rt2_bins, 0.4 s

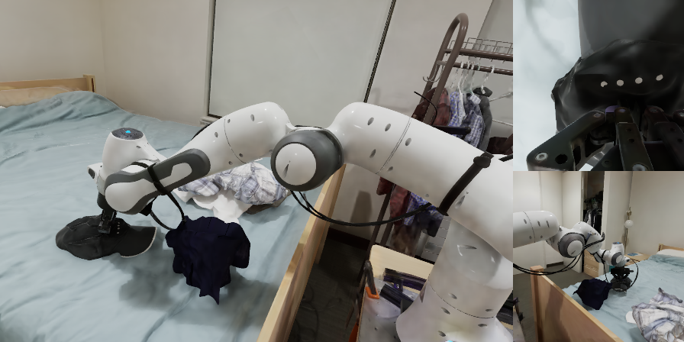R 860 72 142, 32 3 -95, -58 80 -17, 10. Camera 219 529 695, 35 -84 -41, -90 -43 11

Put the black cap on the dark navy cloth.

0 128 128 182 128 128 128 255
